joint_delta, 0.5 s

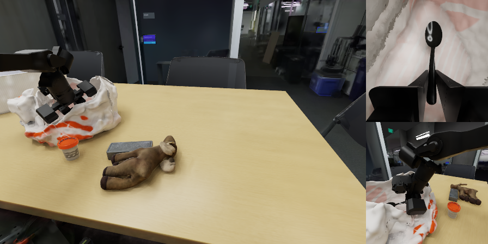R joints 39 137 128 -49 -5 -47, 446 387 56, 35 41 -84, 94 -10 34, 9. Camera 170 -320 339, 71 54 -45, 60 -80 -2

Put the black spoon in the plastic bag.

R499495489510496497526
